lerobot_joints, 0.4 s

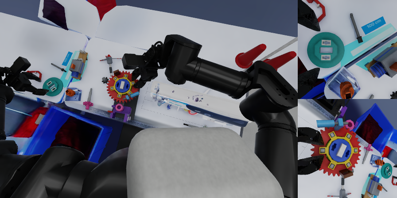R joints 101 -171 -92 -92 -31 44 55, 348 182 184, -24 44 -86, 88 48 0, 27. L joints -154 121 -149 -66 -3 16 -71, 244 702 57, 22 -15 -96, -56 -83 0, 91. Camera 149 58 863, 20 5 -98, 24 -97 0
{"right_j1.pos": 100.5, "right_j2.pos": -171.5, "right_j3.pos": -91.7, "right_j4.pos": -92.1, "right_j5.pos": -30.8, "right_j6.pos": 43.9, "right_j7.pos": 54.7, "right_grip.pos": 29, "left_j1.pos": -154.2, "left_j2.pos": 120.6, "left_j3.pos": -149.4, "left_j4.pos": -65.9, "left_j5.pos": -3.2, "left_j6.pos": 15.5, "left_j7.pos": -71.2, "left_grip.pos": 99}

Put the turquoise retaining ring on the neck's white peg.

{"right_j1.pos": 100.5, "right_j2.pos": -171.5, "right_j3.pos": -91.7, "right_j4.pos": -92.1, "right_j5.pos": -30.8, "right_j6.pos": 43.9, "right_j7.pos": 54.7, "right_grip.pos": 29, "left_j1.pos": -156.7, "left_j2.pos": 120.4, "left_j3.pos": -152.9, "left_j4.pos": -63.5, "left_j5.pos": -3.3, "left_j6.pos": 13.8, "left_j7.pos": -70.3, "left_grip.pos": 100}
